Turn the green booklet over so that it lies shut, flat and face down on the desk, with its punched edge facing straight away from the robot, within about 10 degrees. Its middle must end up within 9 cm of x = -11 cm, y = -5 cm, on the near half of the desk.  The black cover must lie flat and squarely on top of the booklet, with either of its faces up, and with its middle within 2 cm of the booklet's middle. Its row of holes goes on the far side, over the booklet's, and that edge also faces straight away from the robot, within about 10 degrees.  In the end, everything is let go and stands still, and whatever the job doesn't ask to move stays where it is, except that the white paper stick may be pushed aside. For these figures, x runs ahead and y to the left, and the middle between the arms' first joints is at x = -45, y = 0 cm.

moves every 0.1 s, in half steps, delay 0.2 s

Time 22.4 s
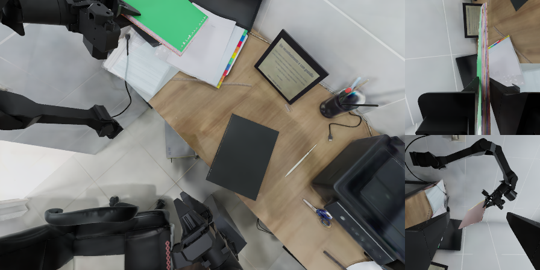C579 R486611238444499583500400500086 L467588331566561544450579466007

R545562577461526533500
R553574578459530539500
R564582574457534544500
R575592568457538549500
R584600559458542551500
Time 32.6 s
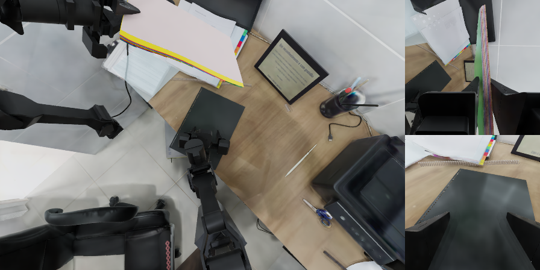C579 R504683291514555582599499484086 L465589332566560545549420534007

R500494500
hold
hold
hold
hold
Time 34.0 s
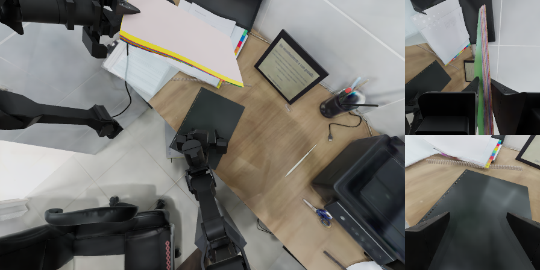C579 R501680289511556582599488495086 L465589332566560545549420534007

R466492474495462467500
R465490471496458463500
R464490469498454460500
R462490466498452460500
R463492464501452459500
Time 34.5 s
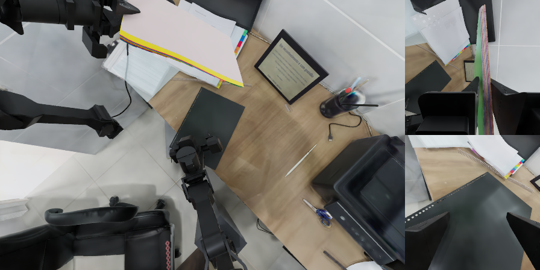C579 R492678283498557582587461529086 L465589332566560545549420534007

R461490463502450460500
R462492462503450458500
R464490462505450459500
R468496460507452459500
R468496460508452462500
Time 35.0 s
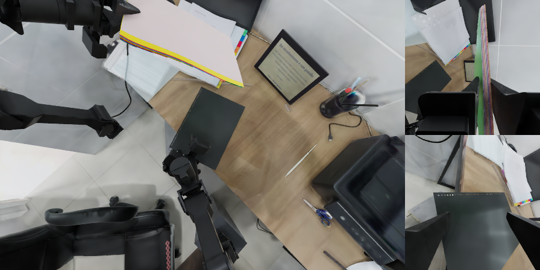C579 R482675274483559579548435559086 L465589332566560545549420534007

R472494464509454465500
R474496465509458469500
R478498466510462472500
R481496470509466474500
R484498476508472477500
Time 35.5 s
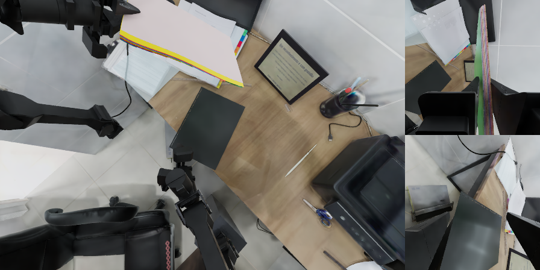C579 R475674265471560575503422563086 L465589332566560545549420534007

R487500479505478483500
R492502483506482487500
R495500491503490493500
R498500495
R500500500
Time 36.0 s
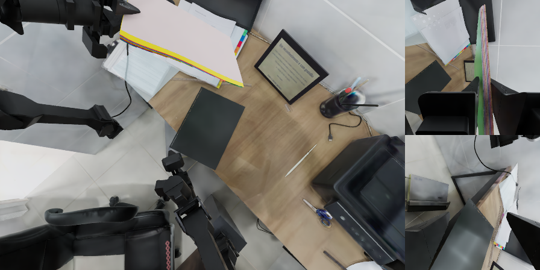C579 R472674260465560572480420557086 L465589332566560545549420534007

hold
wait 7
R500510500504498500500
R501520503511498500500
R502530501513498501500
R501528503513498501500
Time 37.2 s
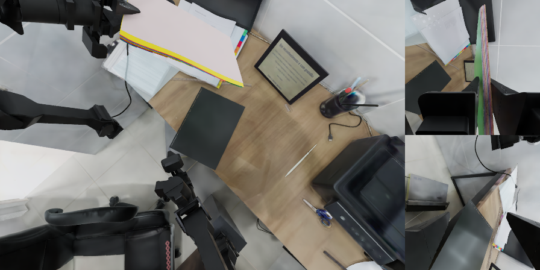C579 R472676260464558573480419555086 L465589332566560545549420534007

R504530502512498499500
R503526503511498500500
R503528503513498501500
R503528503513498501500
R502524505511498500500
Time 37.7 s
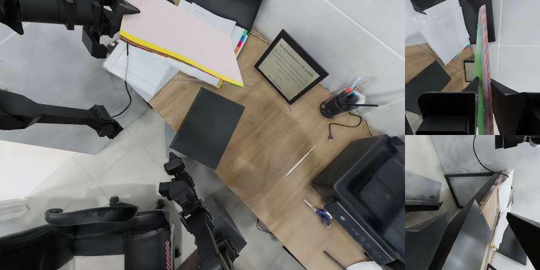C579 R472683261463550578480413546086 L465589332566560545549420534007

R505524509511500500500
R508522512510500502500
R508518517509500504500
R511518520509500504500
R509518519509500504500
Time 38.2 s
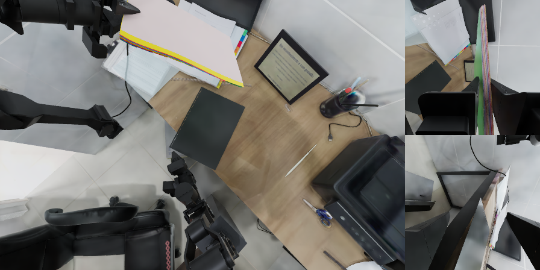C579 R474688264462541583482409537086 L465589332566560545549420534007

R509512519507500503492
R511510520504500502492
R511508520502498501493
R511504520
R509504519500500500492
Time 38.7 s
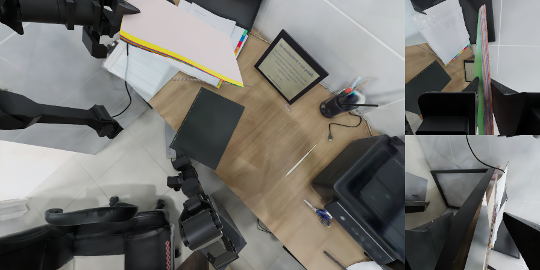C579 R476691269460536584484407532077 L465589332566560545549420534007

R508504521
R506504511500500500460
R504502502498500499460
R501498498498500499460
R500494500500500500468
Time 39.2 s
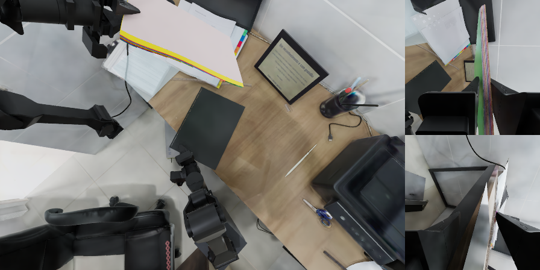C579 R478691272461536585485407532032 L465589332566560545549420534007

R500494500500500500488
R501496498498500499494
R502490496
R502488496
R501478498
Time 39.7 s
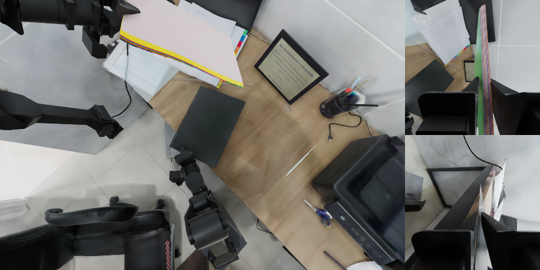C579 R477689273460535585484406531004 L465589332566560545549420534007

R500476496
R502472496
R501472498
R503474499
R502474501
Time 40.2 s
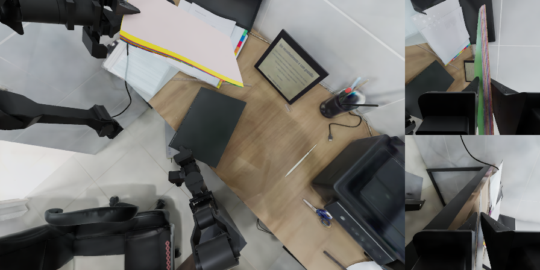C579 R478682272460536585484407532003 L465589332566560545549420534007

R501472498
R501472498
R498474499
R500474500
R502472501
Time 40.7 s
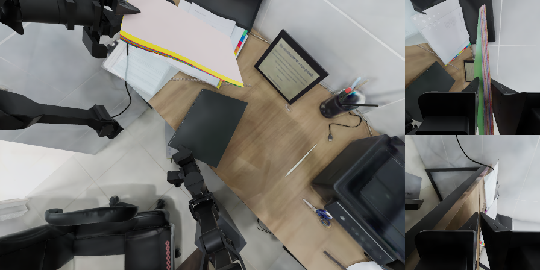C579 R478675272460536584484407532001 L465589332566560545549420534007

R500470500
R500470500
R501470498
R501472498
R500474500
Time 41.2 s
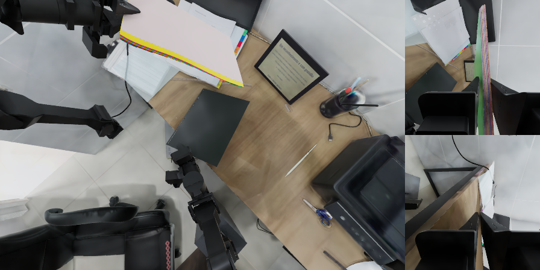C579 R478668272460536584484407533001 L465589332566560545549420534007

R500484500
R500494500
hold
hold
hold
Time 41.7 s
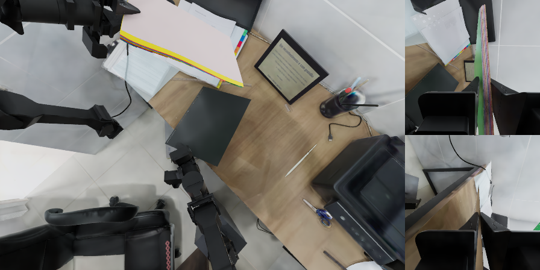C579 R478664272460537584484407533001 L465589332566560545549420534007

R507494505501502503499
R524474519500512509499
R552446536501524518499
R578414547501534527499
R606390547503544534499
R626368536505550539499
R642354514510554542499
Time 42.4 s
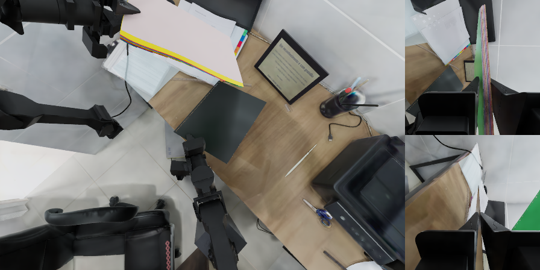C579 R492649281475530592508406533001 L465589332566560545549420534007

R648344486514554543499
R647342458517554545499
R637350431519550541499
R617362412521546537499
R591382402522540534499
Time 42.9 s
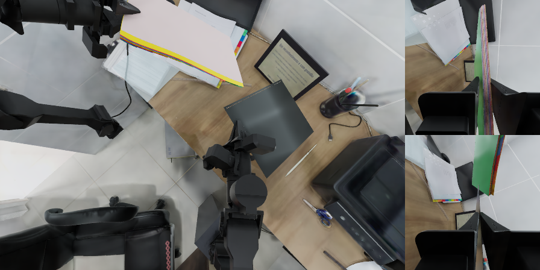C579 R529610277513515598552415506001 L465589332566560545549420534007

R564406408519534526499
R545432423515524520499
R524460451510514511499
R508488482504506506499
R501498498
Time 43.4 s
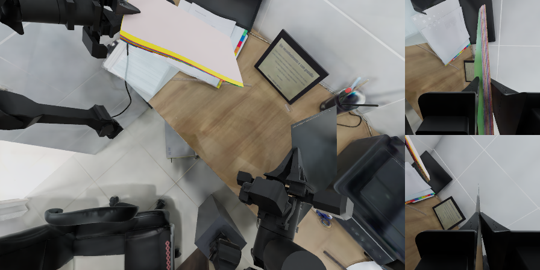C579 R545588257536505593567429479001 L465589332566560545549420534007

hold
hold
hold
hold
hold
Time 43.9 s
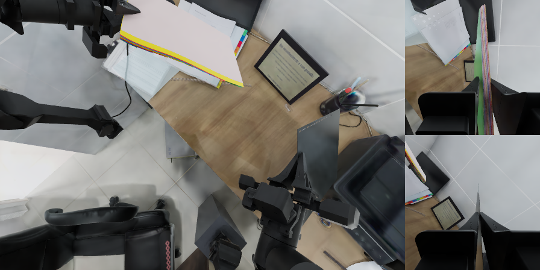C579 R545588257537505593567429478001 L465589332566560545549420534007

hold
L504502502
L513508501502504501494
L523514502503508499494
L537522501503512497494
L548530499503516497494
L556536496505520498494
L562546492506524496494
L565554487507526494494
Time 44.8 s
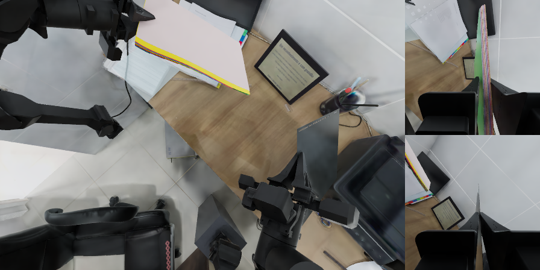C579 R545588257537505593567429478001 L474595333572558539551418527007

L567562481507526494494
L563566475509528495494
L559572471510528493494
L553578464510530491494
L544582458510530491494
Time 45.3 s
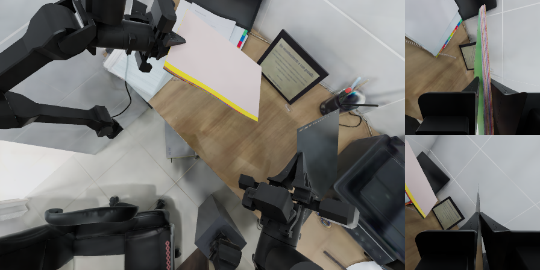C579 R545588257537505593567429478001 L490612328582553524552415509007

L535582454510530493494
L526580450510528491494
L518580449510528491494
L508576447510526491494
L501570448508524492494
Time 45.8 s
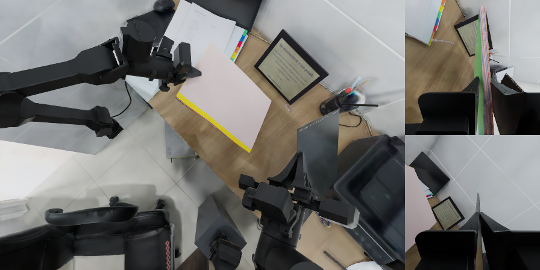C579 R545588257537505593567429478001 L499633316589545507545411491007

L496564450508522492494
L491554457508520492494
L487546459507518494494
L488538467504514495494
L491528476504510495494
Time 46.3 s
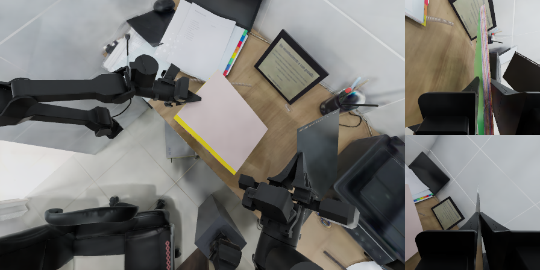C579 R545588257537505593567429478001 L497648305591540492537410477007

L495512487502506496494
L496504494
hold
hold
hold
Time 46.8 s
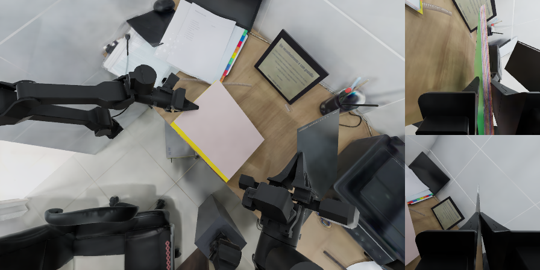C579 R545588257537505593567429478001 L496652302592538488534410474007

hold
R497500501501500503499 L501508498
R500502500502500505499 L501516498501500498494
R500502500503500508499 L501524498
R500500500504500511499 L501524498501500498494
R498498499506500511499 L501524498499500497494
R500500500505500513499 L501524498
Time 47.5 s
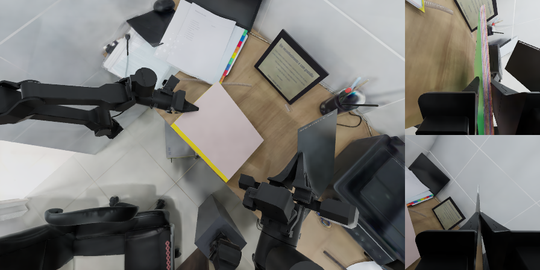C579 R545588257537506593570433477001 L496655301592537488533409474007

R500500500505500513499 L500524500501498498494
R500498500507500514499 L499524497
R500500500506502516499 L499524497499500497494
R500500500506502516499 L501524498
R497500501506500516499 L500524500
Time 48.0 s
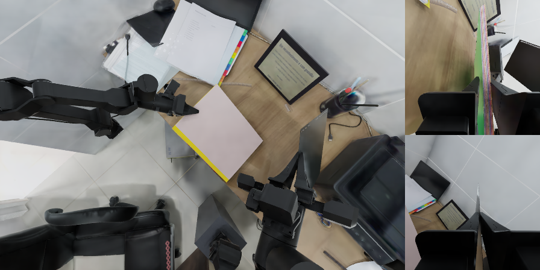C579 R545588257536505593577442473001 L496661301593535489532409474007

R500500500507500518499 L500524500501500498494
R500498500507502518499 L498518499501500498540
R500498500507502518499 L498510499500498500540
R500500500507500518499 L498512499498498505540
R503502499508500521499 L499516502497498507540
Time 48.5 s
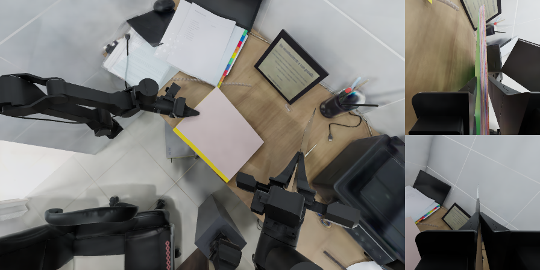C579 R545588257537505593584455469001 L496664301594533489529408474036

R500500500508500521499 L499518502496498509531
R499502502508502521499 L500516504496498509520
R500500500508502521499 L500516504497498512500
R500502500508502521499 L499518502497498512500
R501498498508502521499 L499524502494498513500
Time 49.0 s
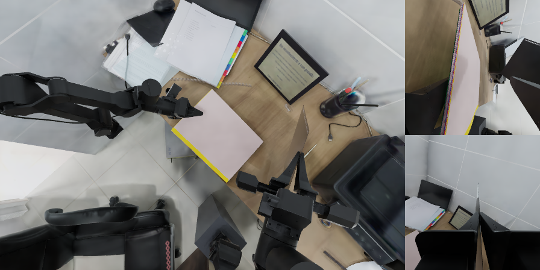C579 R545588257537505593590473466001 L496668301592539489536409478085

R498500499508500521499 L500528504493496516500
R500498500508500521499 L500530504492496518500
R502500501508502521499 L500530504493498516500
R500498500509500519499 L500528504495498517500
R500502500508500521499 L501528503495496517500
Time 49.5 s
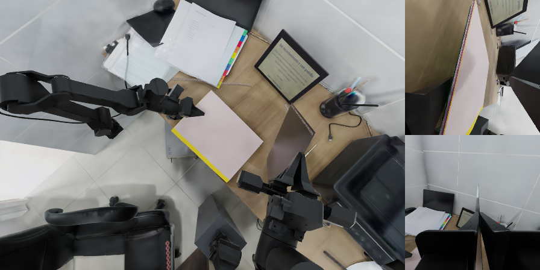C579 R546588257537506593593491464001 L496673302586549489547413483085

R502502501508502521499 L501528503493496516500
R500500500508502521499 L500528504493496516500
R500502500506502520499 L498528505493496516500
R500498500509500519499 L498526505493498516500
R500500500509500519499 L492518509495498511500
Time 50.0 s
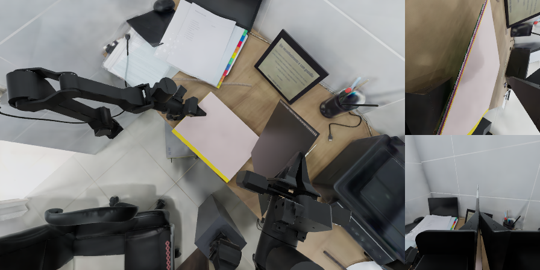C579 R546588257537506593592510463001 L496680303579560488559420489086

R500500500507502518499 L485508513
R498498499507502518499 L480508515
R498498499507500518499 L478506516
R501500498507500518499 L479504517
R500500500508500517499 L479502517
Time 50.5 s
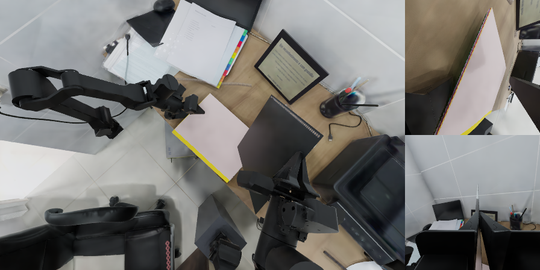C579 R546588257537505593589526463001 L493682306577563488563422492086

R500500500506502516499 L480500515
R498500499505500513499 L481502513501498503500
R500498500505500509499 L486504507
R502500501503502508499 L491496505
R500498500503500508499 L492492503
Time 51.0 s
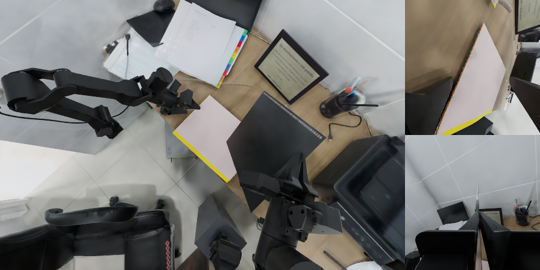C579 R546588257537505593585538464001 L490681310577563489563422493086

R501498498503500508499 L494490504501500503500
R501500498502502505499 L495492502
R499502502502500505499 L495494502
L495494502502498501500
R503500499502502505499 L496496500
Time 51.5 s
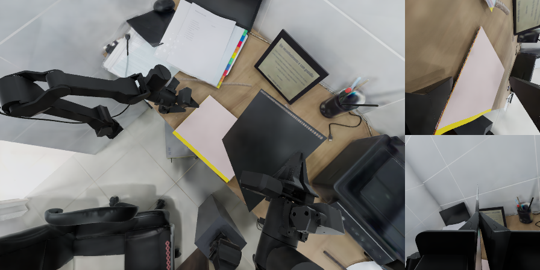C579 R546588257537505593583543465001 L489678311577564489563423492086

L496496500
L495496502
R500498500503500503499 L494496499
L494500499
L495500502
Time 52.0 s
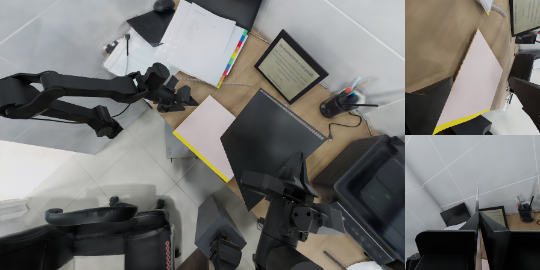C579 R546588257537505593582545465001 L488676311577563490563423492086

R500502500499500502499 L497496503
R500502500500500504499 L497494501501500503500
L496496500
L496496500
R500502500501500503499 L495496502
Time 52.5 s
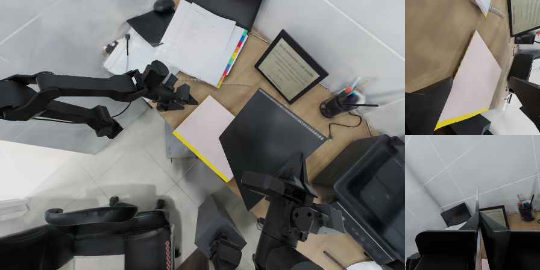C579 R546589257537505593581547465001 L488674311576564491563423492086

L495496502
L496500500
L498504499
hold
L498506499
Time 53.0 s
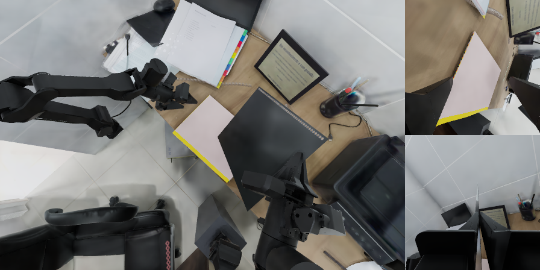C579 R546588257537505593581548465001 L487672312576564491563423492086

L498504499
hold
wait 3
L500498504502498501500
L504488517511498500500
L506476531520500500500
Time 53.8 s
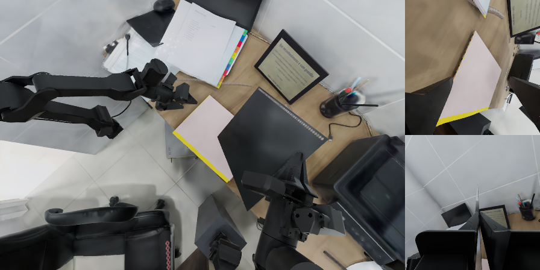C579 R546589257537505593581548465001 L487673312576564491564423492086

L508462547529502499500
L506450562536504503500
L502438571543504506500
L497428577547504508500
L488422582551502509500
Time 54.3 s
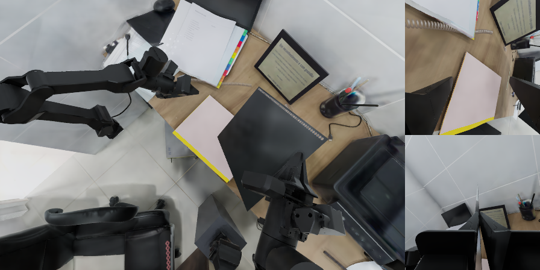C579 R546589257537505593580548465001 L489662324575566506564429471086

L479416583553502513500
L468412578554504517500
L461408575552504521500
L454412565547504523500
L452418555544502524500
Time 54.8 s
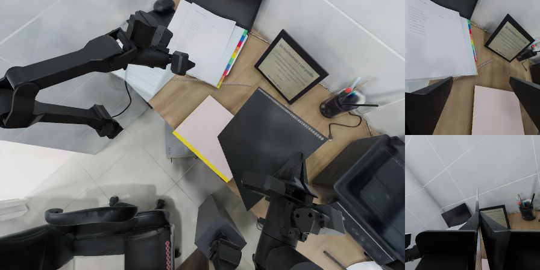C579 R546589257537505593580548465001 L484641345568565533569457441086

L449424547540500524500
L451434537532502521500
L455446528526500520500
L469460517520502515500
L481476509511500509500
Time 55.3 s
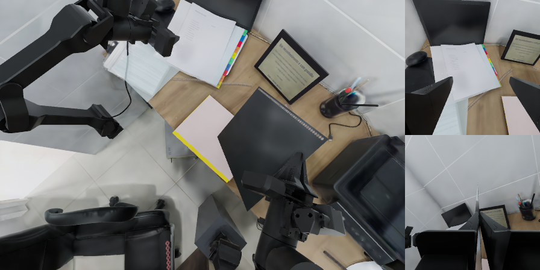C579 R546589257537505593580548465001 L472623356558564551571491430086

L491492505
hold
hold
hold
hold
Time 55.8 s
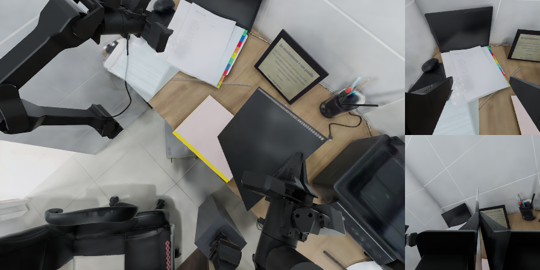C579 R546589257537505593580548465001 L470620357555564554572498430086

R503508508500500504499
R508530527501496513499
R512564551500494524499
R517598566498490534499
R516624568499488541499
R514642563499490548499
R509652550497490551499
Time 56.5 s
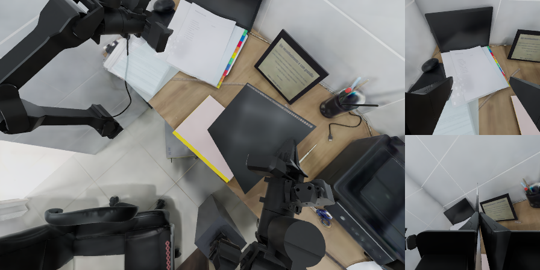C579 R549607268530513595569566470001 L470620357555564554572498430086

R504650530497492551499
R497640512496492549499
R491618500497494542499
R492588494496498533499
R492554494497498521499
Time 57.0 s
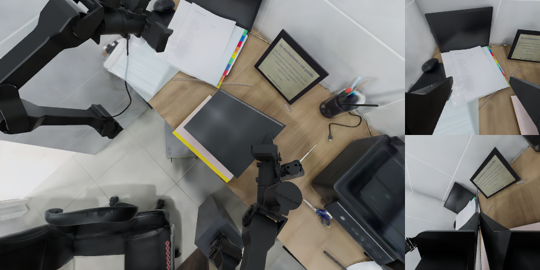C579 R549642275516525596537588471001 L470620357555564554572498430086

R496522498499498508499
R498508499
hold
hold
hold
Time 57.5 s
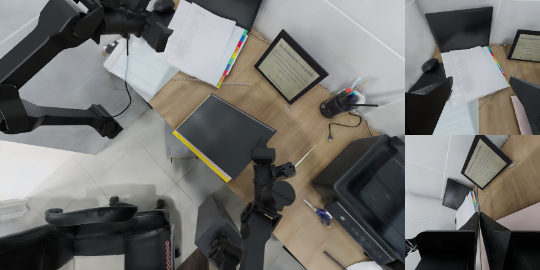C579 R548649274513527595530591471001 L470620357555564554572498430086

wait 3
R500508500
R499518497501500503499
R498522499
R500522500
R500520500
R501522498501500503499
R499520497
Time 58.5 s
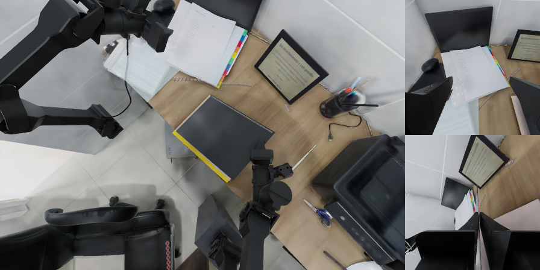C579 R548654274513526596529591471001 L470620357555564554572498430086

R499522497
R498522499
R498522499502500501499
R499522497
R499520497501500503499
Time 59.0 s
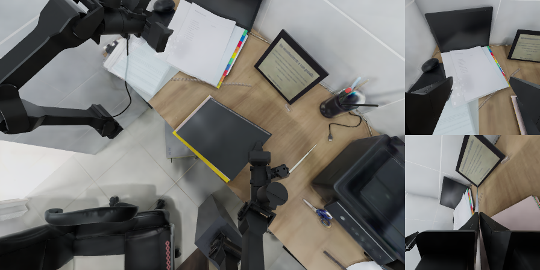C579 R548659273512526596528592472001 L470620357555564554572498430086

R498514499501500503540
R499508502500500500540
R502506501498500504540
R502508501498502505540
R504508500499502508538
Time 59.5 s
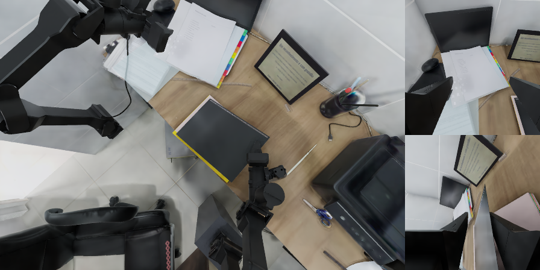C579 R548662273512525596527592472048 L470620357555564554572498430086

R502508501499502508526
R504508500499500508500
R504508502497500507500
R504514500497502512500
R506520501495504515500
